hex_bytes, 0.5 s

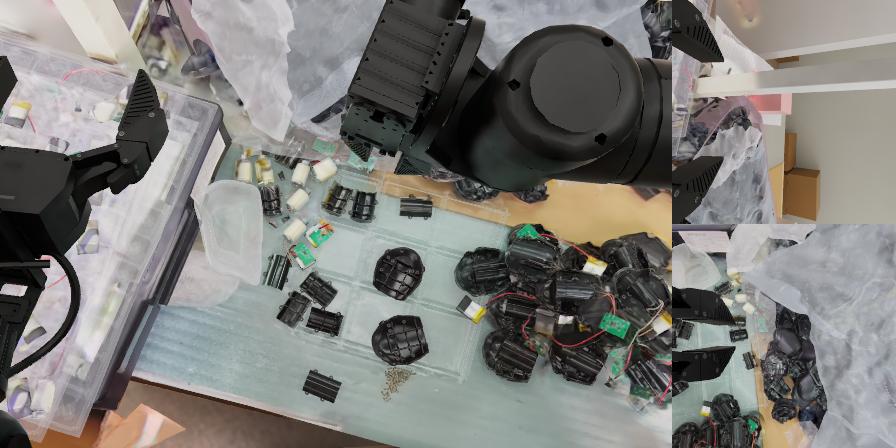R 51 596 259, -1 99 16, 92 7 -38, 28. L -210 493 297, 9 29 95, 99 1 -10, 108. Camera 750, 0 95 30, 100 0 0

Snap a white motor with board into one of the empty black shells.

5836C88077E06EC9F7BEF800800800800800800000
